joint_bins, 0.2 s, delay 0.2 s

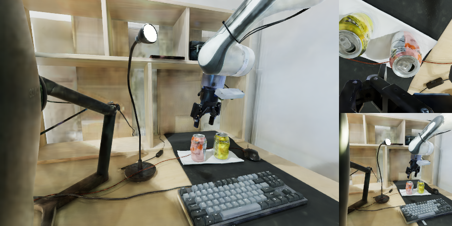R joints -5 32 18 -97 -8 138 -12, 708 139 180, 17 9 -98, -42 91 1, 88. Camera 123 383 339, 97 -16 -16, -16 -99 0

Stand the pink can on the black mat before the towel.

128 132 128 132 128 128 126 255
